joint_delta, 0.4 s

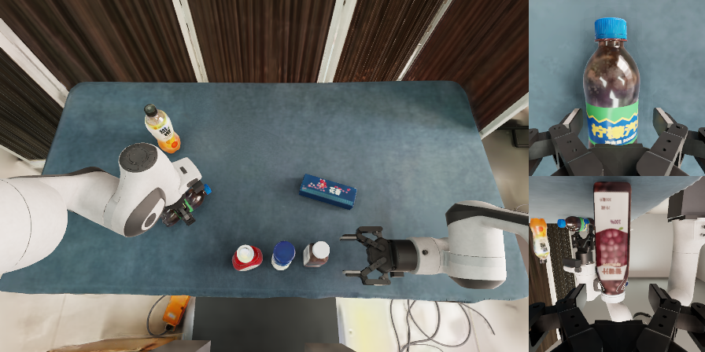R joints -64 33 26 -141 46 94 -29, 318 -224 125, 0 100 0, -100 0 0, 70. L joints 30 19 -31 -143 27 157 -18, 460 214 36, 0 1 -100, -78 -63 0, 79. Camera 213 -26 863, 39 0 -92, 1 -100 0

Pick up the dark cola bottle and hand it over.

R500500500500500500499500 L482524519521507505495446
